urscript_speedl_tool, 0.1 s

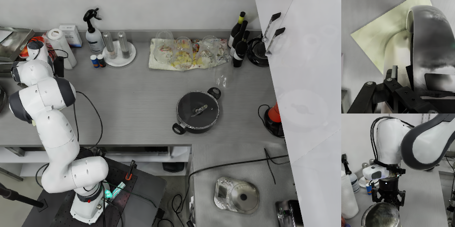R -697 1307 843, -20 98 -3, 16 0 -99, 71. Camera 1474, 0 89 45, 100 0 0

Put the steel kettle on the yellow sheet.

speedl(in_tool([0.000, 0.000, 0.000, 0.00, 0.00, 0.00]), a=5)
rq_move(52)
